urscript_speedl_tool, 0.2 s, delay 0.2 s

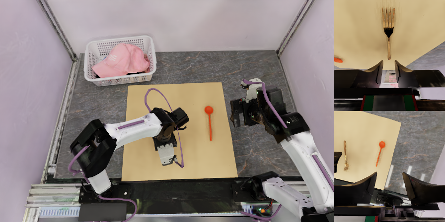R 269 753 392, -19 72 67, 96 -1 28, 81. L -42 898 380, -4 99 13, -97 -1 -26, 36. Camera 963, -2 88 48, 100 2 0

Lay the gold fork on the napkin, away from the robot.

speedl(in_tool([-0.002, -0.003, -0.001, 0.02, -0.01, -0.01]), a=5) # right
rq_move(0) # right
speedl(in_tool([0.026, 0.006, 0.047, -0.01, 0.00, 0.00]), a=5) # left
rq_move(149) # left
